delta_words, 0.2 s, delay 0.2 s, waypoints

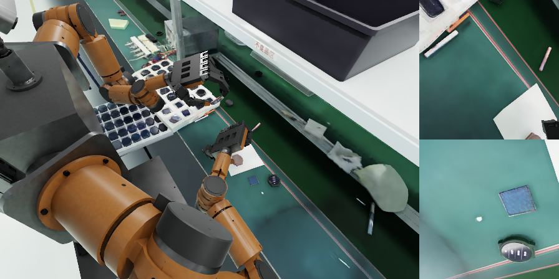R 117 758 489, 42 89 -19, -69 17 -71, 76, tips -95 -69 154, -122 -147 155, -97 -166 152, -38 -91 42, -19 -109 34. L 16 549 622, 49 87 -10, 77 -37 53, 50, tips -93 72 150, -112 135 149, -78 141 150, -37 91 42, -19 109 35. Camera 823, 0 80 60, 100 0 0

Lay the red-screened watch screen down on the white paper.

R left 12 down 3 away 5 tipaway 2 cw 1 tipleft 6 close 1t500499500i500499500m499499500r500500500l500500500 L right 0 tipaway 0 close 2t499499501i500500500m500500500r500500500l500500500
